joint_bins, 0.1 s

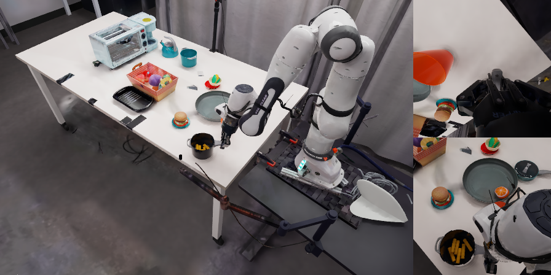R joints 29 1 7 -162 18 175 -24, 348 232 59, 15 14 -98, -68 73 0, 24. Camera -198 919 1056, 47 -49 -73, -73 -69 0

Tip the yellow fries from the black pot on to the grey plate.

126 116 127 129 121 113 132 0
